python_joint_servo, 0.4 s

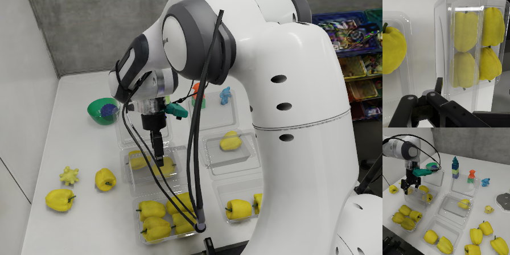R joints 11 34 4 -106 6 114 -77, 496 160 186, -45 3 -89, -89 2 45, 85. Camera -112 214 860, 73 -19 -66, -26 -97 0
arm.servo_j([0.186, 0.596, 0.071, -1.847, 0.112, 1.993, -1.342])
arm.gripper.move(0.085)

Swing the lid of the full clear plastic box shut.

arm.servo_j([0.192, 0.542, 0.070, -1.916, 0.111, 2.002, -1.322])
arm.gripper.move(0.086)
